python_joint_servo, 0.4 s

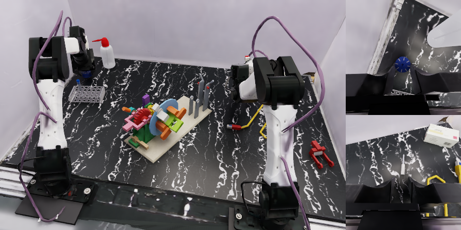R joints 14 128 72 27 29 14, 558 -247 30, 87 -28 -41, -30 -95 2, 42. L joints 16 138 110 -22 -7 -6, 566 474 36, 61 29 -74, 41 -91 -2, 43. Camera -351 -97 716, 71 13 -69, 18 -98 0
right.servo_j([0.247, 2.231, 1.262, 0.471, 0.499, 0.241])
right.gripper.move(0.042)
left.servo_j([0.274, 2.406, 1.926, -0.384, -0.122, -0.099])
left.gripper.move(0.043)

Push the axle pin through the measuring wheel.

left.servo_j([0.268, 2.361, 1.936, -0.397, -0.123, -0.105])
left.gripper.move(0.000)
